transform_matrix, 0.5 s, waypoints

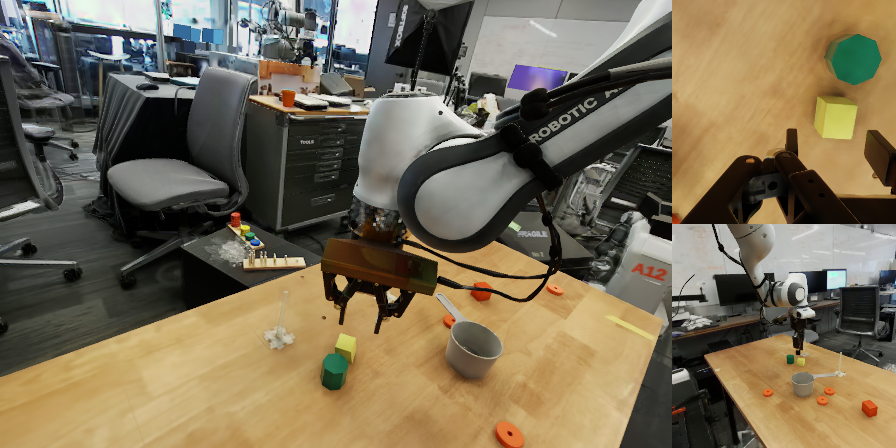R 650 230 81, 0 0 -100, 77 63 0, 54. Camera 378 558 456, 67 -60 -44, -61 -78 13
matrix: -0.633 0.774 -0.005 0.650 0.774 0.633 0.002 0.230 0.004 -0.002 -1.000 0.081; gripper: 0.054

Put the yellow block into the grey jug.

matrix: -0.590 0.807 -0.010 0.661 0.807 0.590 -0.005 0.240 0.002 -0.011 -1.000 0.022
